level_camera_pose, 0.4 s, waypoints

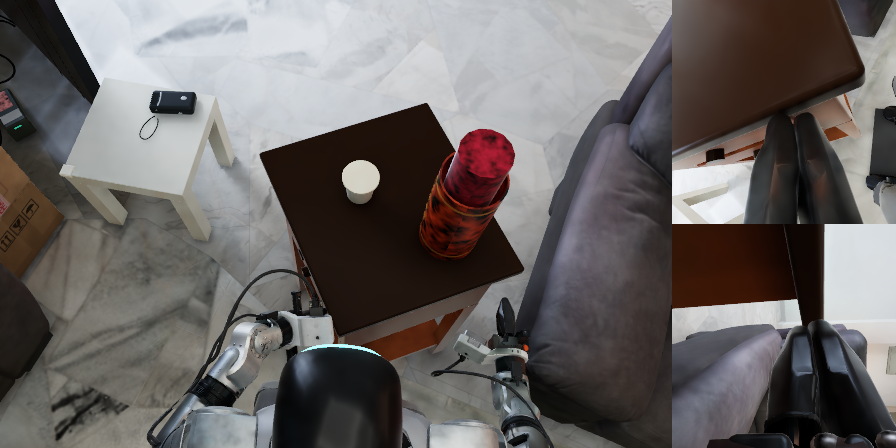R 307 1040 290, 8 15 99, 4 -99 15, 1. L -22 1041 270, 62 67 42, 10 46 -88, 0. Camera 1780, 0 92 40, 100 0 0
R577760322508515599504401515001 L494760318562567542510546412000

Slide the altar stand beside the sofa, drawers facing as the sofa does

R576758317509527596522406525000 L497759317564566540509546412000
